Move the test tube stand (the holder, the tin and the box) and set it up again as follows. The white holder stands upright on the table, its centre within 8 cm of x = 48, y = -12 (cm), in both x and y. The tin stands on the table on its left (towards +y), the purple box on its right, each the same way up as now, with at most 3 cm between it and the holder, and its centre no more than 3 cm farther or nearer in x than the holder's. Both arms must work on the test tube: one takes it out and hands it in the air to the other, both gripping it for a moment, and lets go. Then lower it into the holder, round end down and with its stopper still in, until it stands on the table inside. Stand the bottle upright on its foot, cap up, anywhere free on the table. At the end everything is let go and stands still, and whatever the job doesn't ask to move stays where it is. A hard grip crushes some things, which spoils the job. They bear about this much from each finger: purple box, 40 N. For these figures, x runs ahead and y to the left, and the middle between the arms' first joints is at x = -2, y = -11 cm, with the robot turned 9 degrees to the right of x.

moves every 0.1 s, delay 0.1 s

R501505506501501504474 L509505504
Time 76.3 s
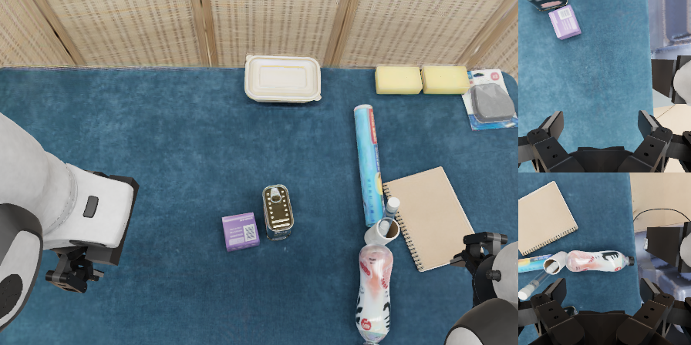C568 R568639260500600499485499401085e550552144 L444637279502600499486499401085e425552162

R503510511502502509474 L518511508
R506521522503504518476 L536522516500509500500
R507532532504505526491 L552534522499518500500
R510543541504506532500 L567546527498530500500
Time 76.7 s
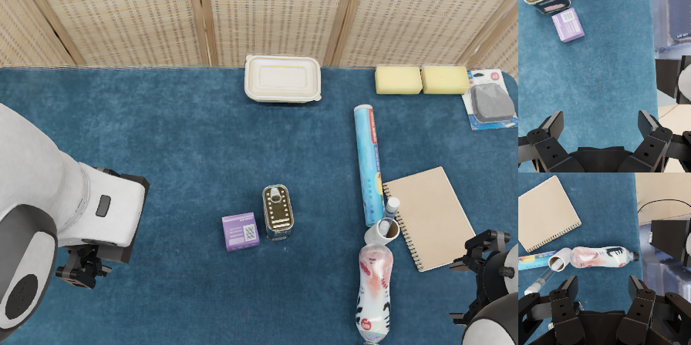C568 R569640263491600503483501402059e552551147 L448638281501600501482501402085e426551165

R512550548504507535500 L575553531497539500500
R514552553504507537500 L579555534497544500500
R516552557504507536500 L580554537497546500500
R518554561504507535500 L579553539497546500500
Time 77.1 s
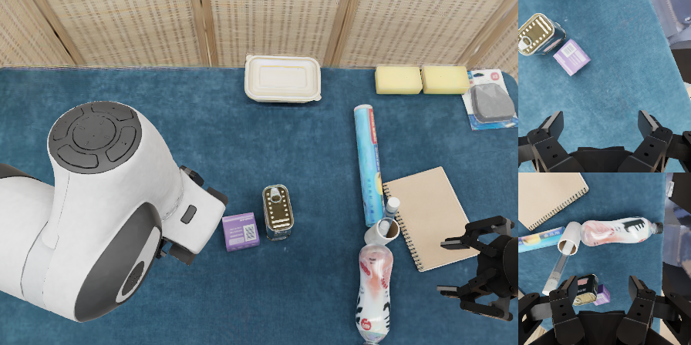C568 R571652274454588513475501403060e560546165 L469651288500600502447502415085e428546183

R518557563503507533500 L579552539497546500500
R512549552502505529500 L577552540498544500500
R507542542502503525500 L576552540498543501500
R499532530502501517500 L565548535499538501500
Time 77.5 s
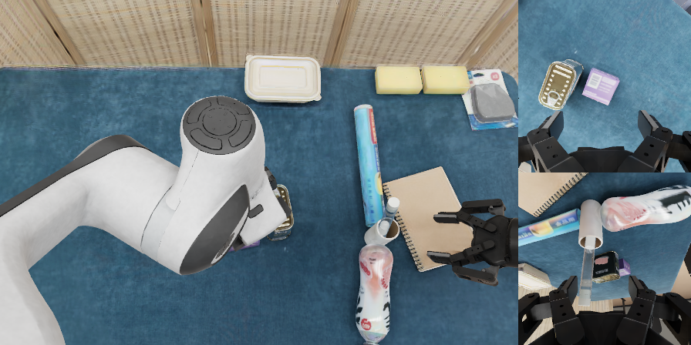C568 R574664288428566522467496406060e566547196 L492665298501600501414501448085e438545207

R494521520502501511500 L556545531499534502500
R495510513502501506500 L536537523500525501500
R496501508502501504500 L521530517500518501500
R497497506502500503500 L509519511500511501500
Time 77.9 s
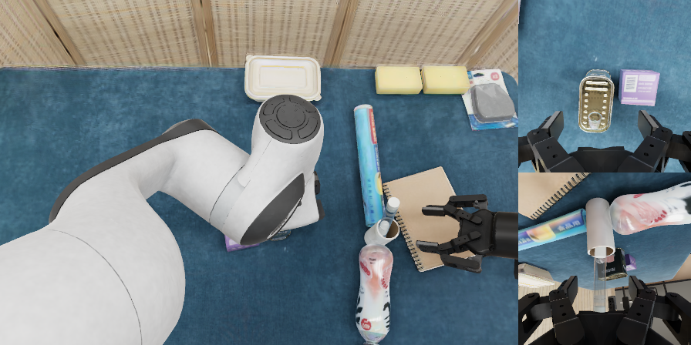C568 R573672293422558523467492406060e566552212 L508677305501600499403501478085e448550224

R498498505502500503500 L503510507501507501500
R498498505502500503500 L501504505501505501500
R498499504502501503500 L501502504501504501500
R499501503 L501502503501503501500
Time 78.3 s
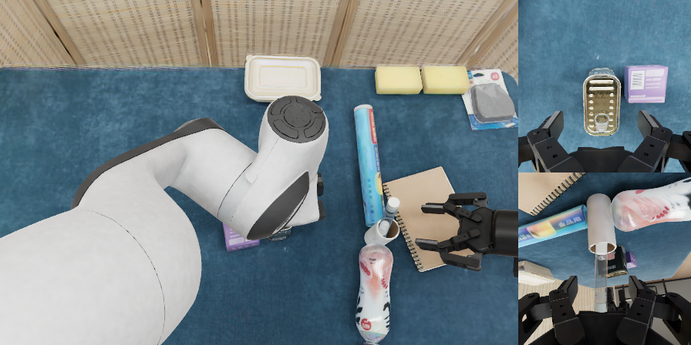C568 R573671294421557523467492406060e566552212 L509680306501600499401500483085e450552228

R500503502 L500502503
R500504501 L500503502
R500504500 L501503501
R500503501 L501503501
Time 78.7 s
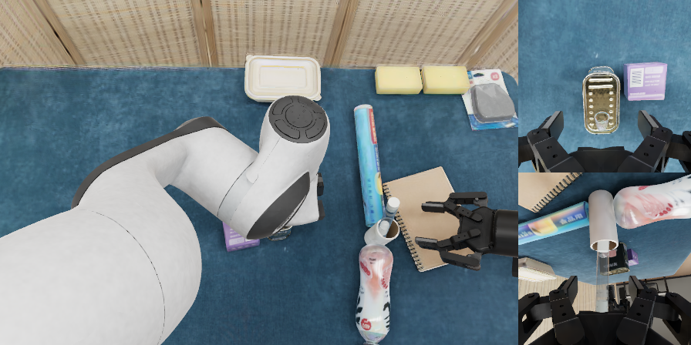C568 R573671295420555525466493406060e567552213 L509680307500600500401500485085e450552228

L501502501
L501502501
hold
hold
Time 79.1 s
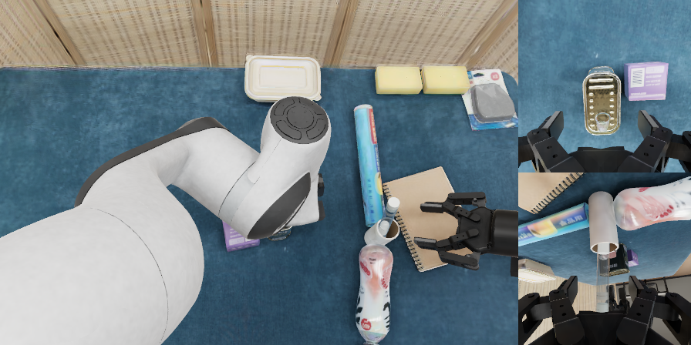C568 R573672295420555524466493406060e567553214 L509681307500600500401500486085e450553228

hold
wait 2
R490506501 L500508502
R480513504501500499500 L501517505
R470521506 L501532504500499500500
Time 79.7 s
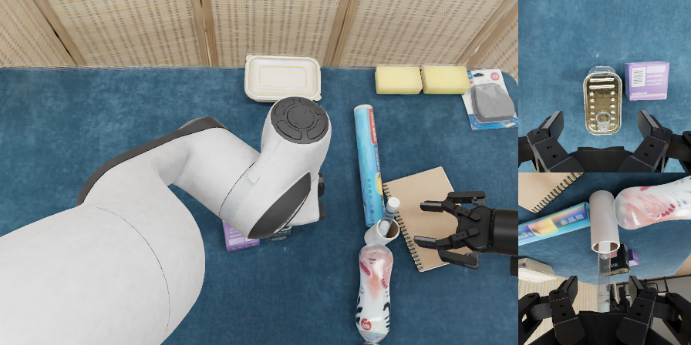C568 R572672296420555525466493406060e567553214 L509681307500600500401500486085e451553229

R465528506 L500543503
R467528504500500497500 L500544502
R472526503500500497500 L500539500
R484518500500500497500 L499531498
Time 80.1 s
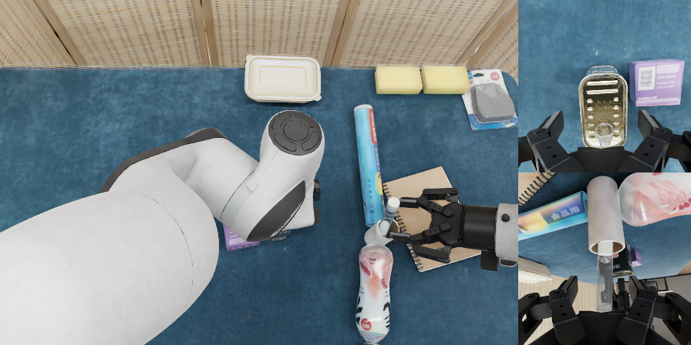C568 R562677299419554525467494406060e565555218 L509693308500600500401500487085e453557235

R493510498500500497500 L498523497500497500500
R499505497500501497500 L499512498500497500500
R501502498501501497500 L499505498501497500500
R501502498501501497460 L499500499501497500500
